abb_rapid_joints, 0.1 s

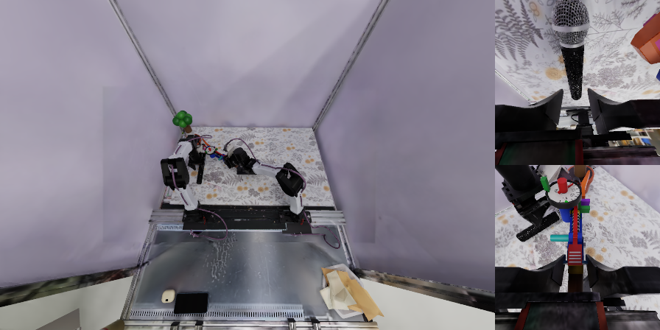R joints 50 113 77 12 -5 0, 348 138 129, 52 75 -41, 82 -58 -3, 46. L joints 6 108 82 -63 0 5, 318 343 69, 3 -1 -100, 1 -100 1, 53. Camera -175 -4 972, 50 0 -87, 1 -100 0
T_ROB_R: MoveAbsJ [50.3,113.4,76.5,12.1,-4.8,-0.1], vmax, fine, tool0;
T_ROB_R: g_MoveTo 46.1;
T_ROB_L: MoveAbsJ [5.8,107.8,81.8,-62.6,0.5,4.9], vmax, fine, tool0;
T_ROB_L: g_MoveTo 52.9;

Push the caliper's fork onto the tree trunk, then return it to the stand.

T_ROB_R: MoveAbsJ [50.2,113.2,76.4,15.7,-2.5,-0.3], vmax, fine, tool0;
T_ROB_R: g_MoveTo 0.0;
T_ROB_L: g_MoveTo 53.0;
